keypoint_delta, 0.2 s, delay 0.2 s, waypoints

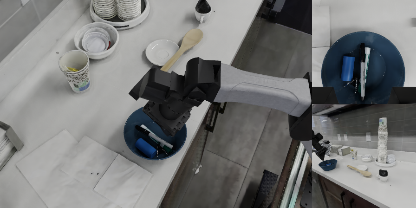R 38 777 441, -33 92 24, 57 -1 82, 23. Camera 895, 0 83 56, 100 0 0

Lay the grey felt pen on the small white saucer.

R500502501496500497502500504
